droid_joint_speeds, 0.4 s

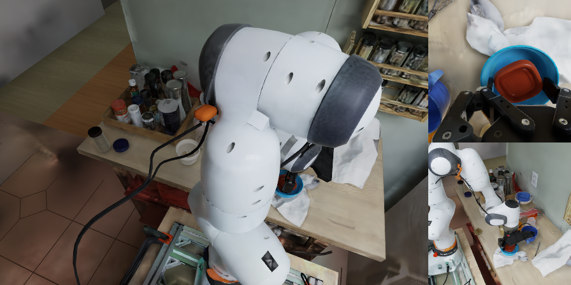R joints -34 -3 17 -163 8 162 -115, 343 -106 46, 0 2 -100, -100 -1 0, 77. Camera -202 -32 854, 60 22 -77, 35 -94 0

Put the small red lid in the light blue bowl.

[0.00, 0.01, 0.00, 0.00, 0.00, 0.01, 0.00, 0.57]
